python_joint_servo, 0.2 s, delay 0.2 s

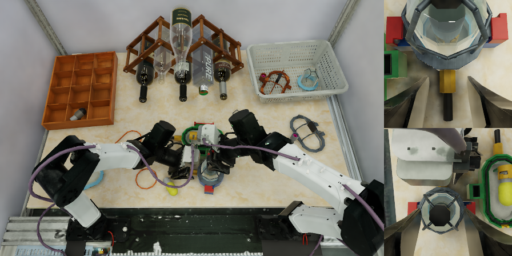R joints 40 67 45 -26 -33 -33, 189 -60 138, 9 78 -61, 99 -11 1, 54. L joints -42 96 40 5 43 39, 192 -2 29, -12 -82 -55, -99 13 1, 49. Camera -153 -37 957, 48 4 -87, 0 -100 -4
right.servo_j([0.690, 1.171, 0.788, -0.447, -0.572, -0.576])
right.gripper.move(0.054)
left.servo_j([-0.732, 1.668, 0.691, 0.095, 0.756, 0.688])
left.gripper.move(0.049)

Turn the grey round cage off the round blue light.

right.servo_j([0.705, 1.186, 0.756, -0.422, -0.532, -0.559])
left.servo_j([-0.739, 1.710, 0.656, 0.183, 0.736, 0.679])
left.gripper.move(0.048)
